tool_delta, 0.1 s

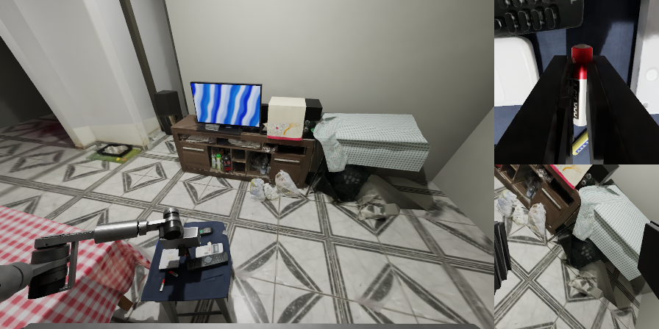R 516 59 269, -1 47 88, 77 -57 30, 72. L -284 778 402, -4 100 8, -99 -3 -12, 7. Base. Camera 822, 0 58 81, 100 1 0

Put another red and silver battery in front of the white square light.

R500500500 L499500493500500500498 B500500500
